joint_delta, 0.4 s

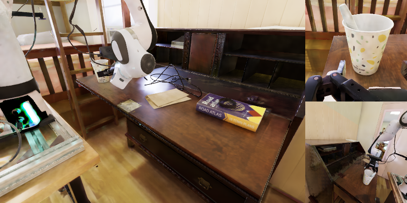R joints -11 24 -17 -142 68 95 10, 372 49 46, 9 95 -29, 100 -9 2, 83. Camera -31 -639 268, 65 60 -46, 68 -74 -1

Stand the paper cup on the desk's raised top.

R498497502492500507509501
